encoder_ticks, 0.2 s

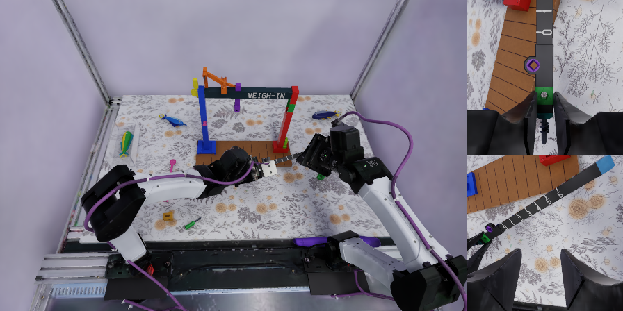R joints 14 54 51 -39 -1 37, 259 -216 203, 72 19 -67, -18 -88 -44, 44. L joints -56 93 54 5 -5 34, 280 -43 123, 54 -64 -55, -82 -25 -51, 18. Camera -199 42 899, 57 -4 -82, -3 -100 2
2211,2658,2628,1599,2042,2464,44,1416,3106,2663,2099,1993,2437,18

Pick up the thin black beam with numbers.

2253,2700,2659,1607,2108,2624,44,1416,3145,2691,2218,1908,2492,0
